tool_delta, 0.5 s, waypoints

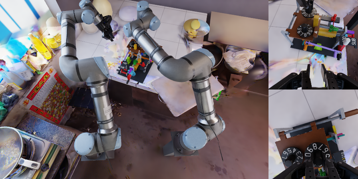R 43 858 874, 0 100 1, 75 0 -66, 23. L -193 835 903, 46 88 -10, -23 1 -97, 30. Camera 1068, -2 89 47, 100 2 0

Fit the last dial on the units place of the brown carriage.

R500501512501500499477 L500500500500500500499
